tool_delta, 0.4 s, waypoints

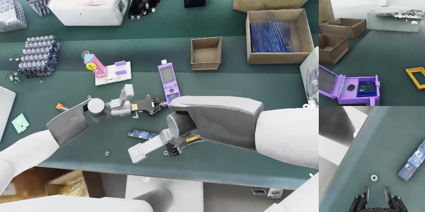R -98 683 85, -29 95 -12, -40 0 92, 32. L -120 721 271, 90 41 18, 20 0 -98, 10. Camera 737, -17 92 34, 98 18 0

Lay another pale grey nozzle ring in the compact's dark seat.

R504495501502500494499 L500500500500500500490
